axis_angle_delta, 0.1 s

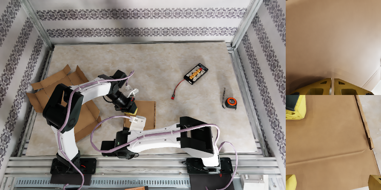R 130 8 101, 65 -19 -74, -23 -97 4, 69. L 243 36 63, -27 -57 -78, -31 -71 63, 0. Camera -179 -23 966, 50 1 -87, 0 -100 -2

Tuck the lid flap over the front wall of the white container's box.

right position: 0.5 1.6 -0.5; rotation: 0.59 -0.79 0.17 2.6; gripper: 7.0
left position: 0.2 0.3 -0.8; rotation: 0.78 -0.21 0.59 1.8
